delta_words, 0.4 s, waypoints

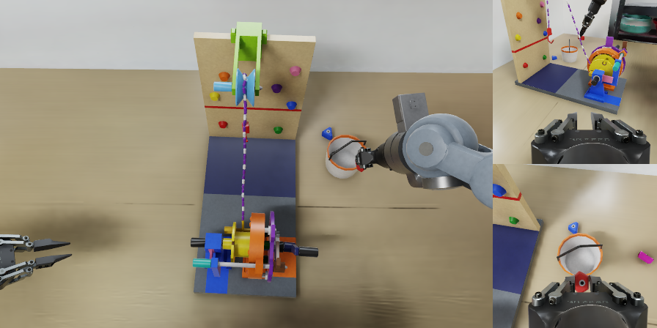R 245 779 397, -10 92 39, 99 4 14, 21. L -330 735 192, 84 46 30, 34 -3 -94, 21. Camera 913, 0 90 45, 100 0 0

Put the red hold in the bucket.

R right 3 up 1 away 11 tipaway 1 close 21 L right 0 tipaway 0 close 1
